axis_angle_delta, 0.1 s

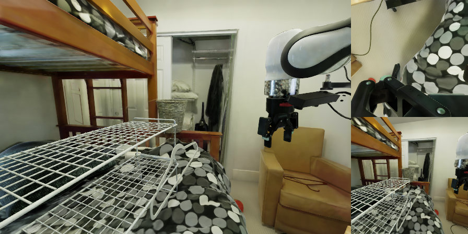R 281 -10 337, -4 -11 -99, 22 97 -11, 88. Camera 71 528 514, 84 -51 -18, -51 -86 1

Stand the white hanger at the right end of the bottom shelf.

position: 1.6 2.3 -0.4; rotation: 0.21 -0.56 0.80 4.1
